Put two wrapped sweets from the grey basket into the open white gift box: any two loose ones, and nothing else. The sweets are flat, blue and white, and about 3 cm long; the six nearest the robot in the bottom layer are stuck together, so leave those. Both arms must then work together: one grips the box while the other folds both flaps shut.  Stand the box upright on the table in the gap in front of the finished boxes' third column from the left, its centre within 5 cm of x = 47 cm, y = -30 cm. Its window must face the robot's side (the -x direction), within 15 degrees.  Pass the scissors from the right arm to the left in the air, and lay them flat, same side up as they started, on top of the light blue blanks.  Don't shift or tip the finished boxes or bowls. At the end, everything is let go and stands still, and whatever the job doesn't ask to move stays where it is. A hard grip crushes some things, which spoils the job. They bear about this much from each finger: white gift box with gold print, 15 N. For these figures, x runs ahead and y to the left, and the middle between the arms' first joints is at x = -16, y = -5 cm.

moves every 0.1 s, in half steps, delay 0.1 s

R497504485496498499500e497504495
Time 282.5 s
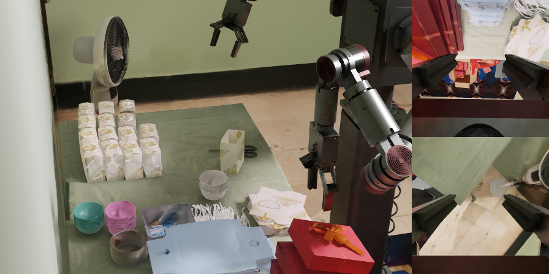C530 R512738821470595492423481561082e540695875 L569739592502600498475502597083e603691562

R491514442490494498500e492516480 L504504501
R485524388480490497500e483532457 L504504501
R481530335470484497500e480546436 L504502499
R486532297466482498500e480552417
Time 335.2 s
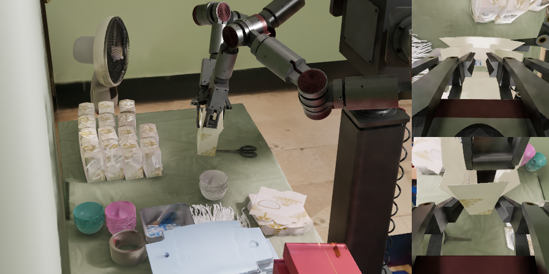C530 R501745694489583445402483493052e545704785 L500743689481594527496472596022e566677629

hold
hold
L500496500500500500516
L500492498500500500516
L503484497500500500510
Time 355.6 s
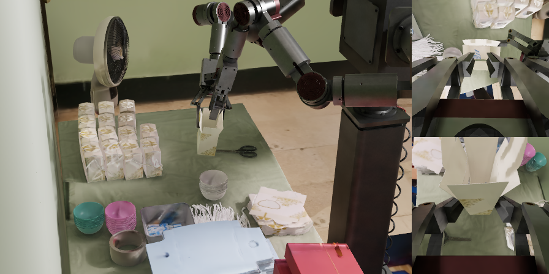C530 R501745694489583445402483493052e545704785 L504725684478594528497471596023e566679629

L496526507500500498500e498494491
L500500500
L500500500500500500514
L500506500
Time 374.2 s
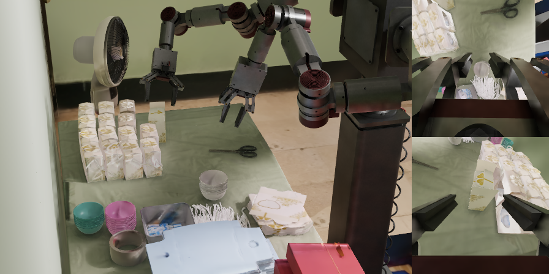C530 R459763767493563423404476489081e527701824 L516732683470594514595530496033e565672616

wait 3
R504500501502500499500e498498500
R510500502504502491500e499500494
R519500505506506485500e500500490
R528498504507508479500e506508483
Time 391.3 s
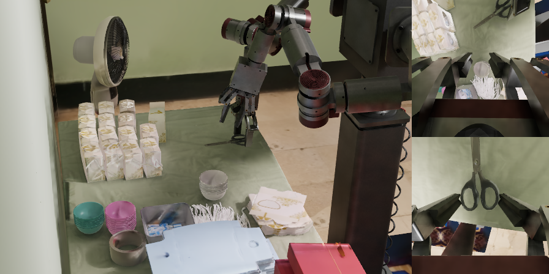C530 R527772723492599493458503591070e553711784 L516732683470594514595530496033e565672616

R476468478498452516490e497494495
R474466478498452516490e497494495
R474464478500452516490e497494495
R476464480500452516490e497494495
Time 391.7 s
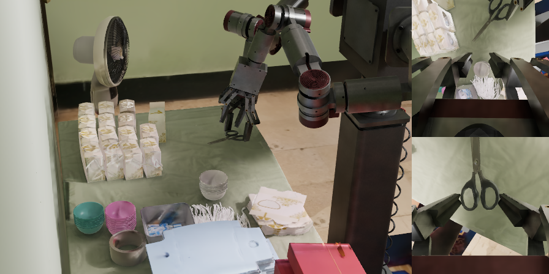C530 R522765719484598487428498569070e553709783 L516732683470594514595530496033e565672616

R478464480500454518490e499496496
R477468482502458517490e499496496
R479468483502460517490e497494495
R481468483502462517490e499494496
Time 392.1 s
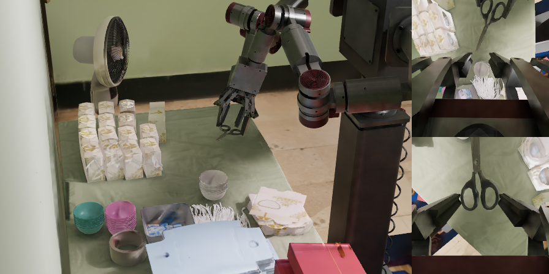C530 R517758715477596482410486540070e552708782 L516732683470594514595530496033e565672616

R482470488503466515490e499494496
R484474488503470513490e499494496
R488476489504474511490e499496498
R492480492502480511490e499496498
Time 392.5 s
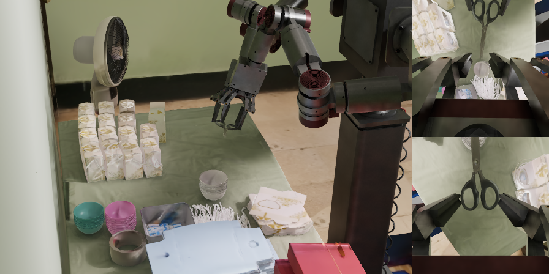C530 R514753713473594478404476516070e552707781 L516732683470594514595530496033e565672616

R493486494500486508490e500500500
R495494497501492504490e500498498
R499496498e499498498
R500498500
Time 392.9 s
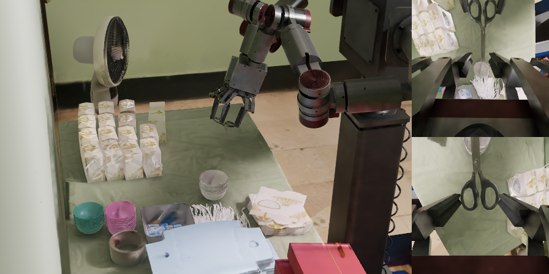C530 R512750711470592476405471508070e552707781 L516732683470594514595530496033e565672616

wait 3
L500506502
L499510504
L499516506501500502500
L499518506
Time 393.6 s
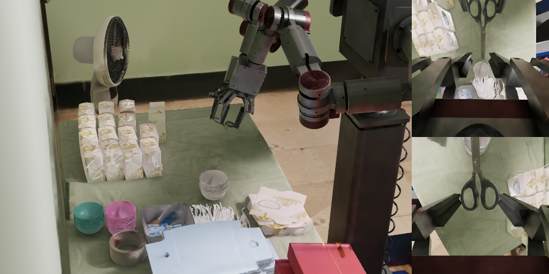C530 R512750711470592476405471508070e552707781 L516734684470594514595531496033e565672616

L501518506
L499516506502500500500
L499514506
L499514504
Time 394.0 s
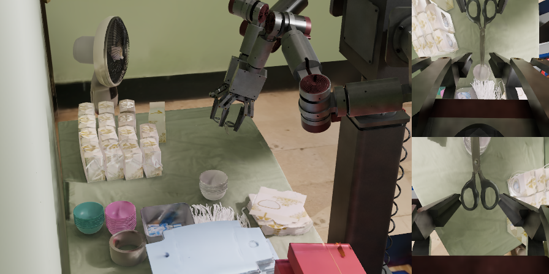C530 R512750711470592476405471508070e552707781 L515737685469594515595532496033e565675616

L499512504
L499512504502500500491
L499510504502500500491
L500510502502500500494
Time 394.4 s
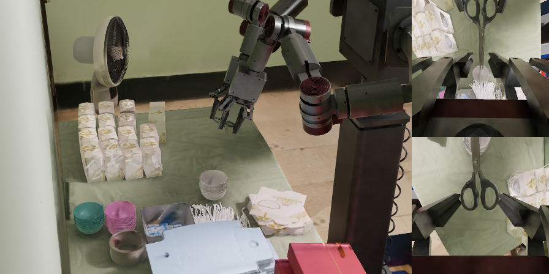C530 R512750711470592476405471508070e552707781 L515739686469594516595532496029e566677616

L500508502
L500508502
L500508502
L500506502500500500494
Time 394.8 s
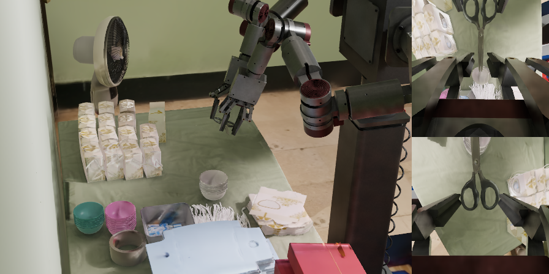C530 R512750711470592476405471508070e552707781 L515741686469593517595532497025e566678616

L500504502500500500494
L500504502
L498506501
L498506501
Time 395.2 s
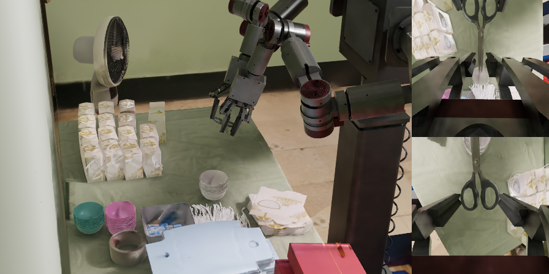C530 R512750711470592476405471508069e552707781 L515742687468593517595532497020e566678616

L499504504
L499504504
L500504502
L500504502
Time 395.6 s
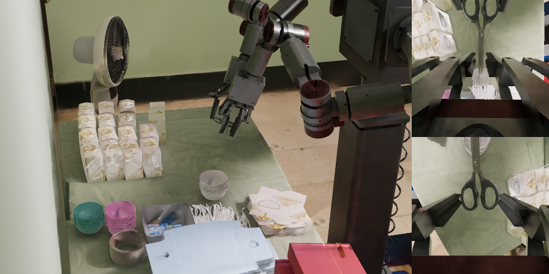C530 R512750711470592476405471508069e552707781 L514743687468593517595532497020e566678616

L500504502
L500506502
L500506502
L500502502500500500491
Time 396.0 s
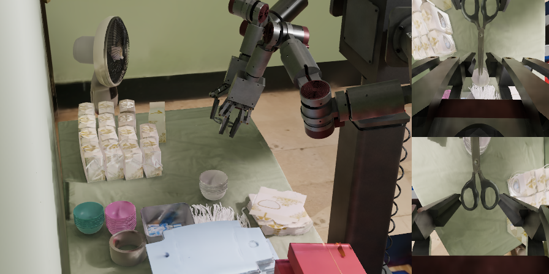C530 R512750711470592476405471508069e552707781 L514744687468593517595532497020e566679617

L500500500500500500491
L500500500500500500487
L500500500500500500490
L500500500500500500492
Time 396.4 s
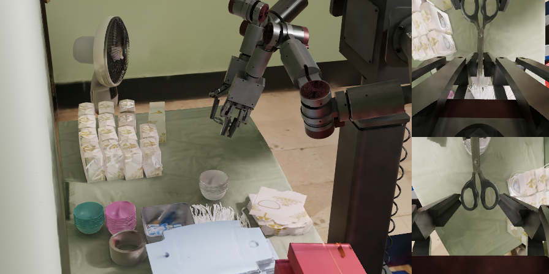C530 R512750711470592476405471508069e552707781 L514744688469593517595532497009e566679617

L500500500500500500495
L500500500500500500495
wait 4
R500500500500500500514
R500500500500500500514
R500500500500500500511
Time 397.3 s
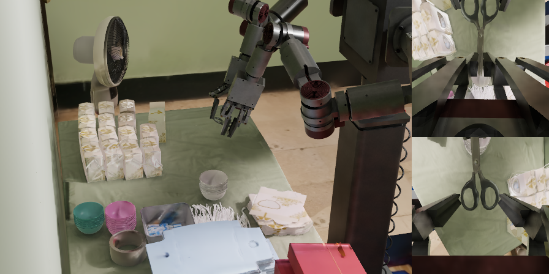C530 R512750711470592476405471508075e552707781 L514744688469593517595532497008e566679617

hold
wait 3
R502496500
R503492503
R505484505
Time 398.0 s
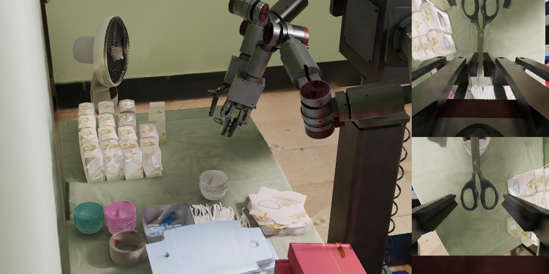C530 R512749711470592475405471508081e552707781 L514744688469593517595532497008e566679617

R505478505
R506476510
R507478514
R507482514
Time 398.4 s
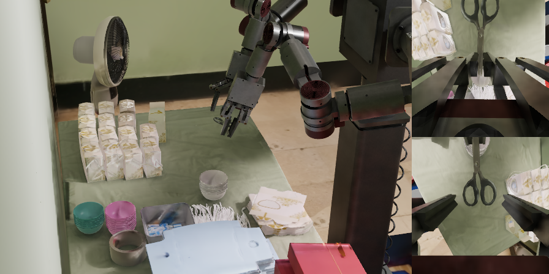C530 R514745713470592475405471507081e551706781 L514744688469593517595532497008e566679617

R507480514
R505480514
R505480515
R505484514
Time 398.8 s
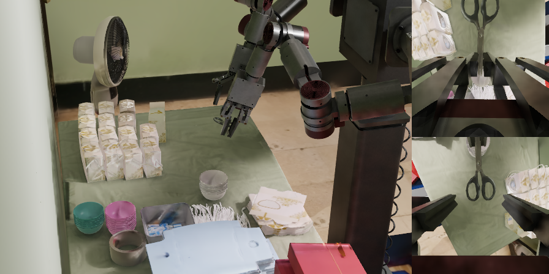C530 R516741716470592475405471507081e550705780 L514744688469593517595532497008e566679617

R502488509
R501496504
hold
hold
